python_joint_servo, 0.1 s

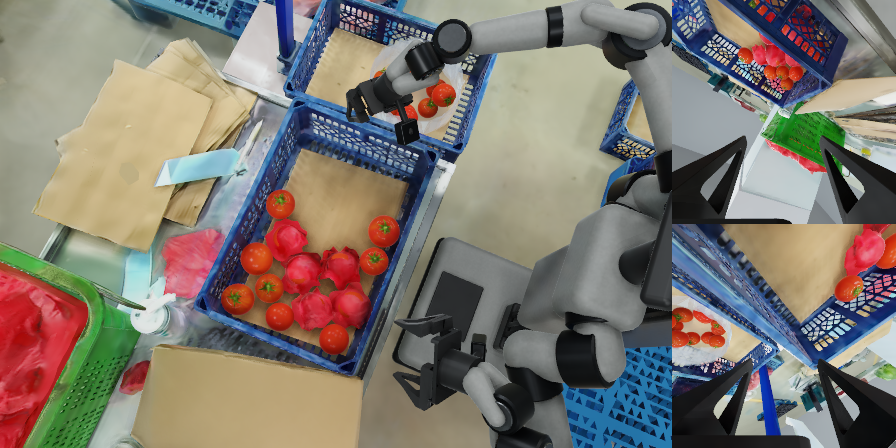R joints -97 49 -87 -84 -6 -22 -50, 512 -158 432, 35 15 -92, 54 77 33, 80. L joints 47 68 126 -141 26 -38 -87, 279 266 552, 78 1 -63, -35 83 -43, 89. Camera 366 327 1448, 10 -23 -97, -92 -40 0
right.servo_j([-1.698, 0.852, -1.523, -1.473, -0.102, -0.388, -0.866])
right.gripper.move(0.080)
left.servo_j([0.817, 1.191, 2.204, -2.462, 0.459, -0.663, -1.510])
left.gripper.move(0.089)

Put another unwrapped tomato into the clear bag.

right.servo_j([-1.725, 0.691, -1.491, -1.474, -0.154, -0.283, -0.895])
right.gripper.move(0.081)
